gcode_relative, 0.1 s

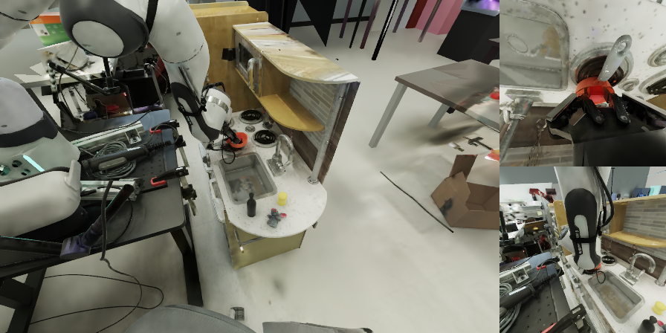R 589 178 38, 55 16 -82, -26 97 2, 41. Camera 431 -603 662, 19 68 -71, 96 -27 0

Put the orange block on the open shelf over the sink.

G91 G1 X0.0 Y-0.4 Z0.3 A0.0 B0.0 C0.0 S41.7
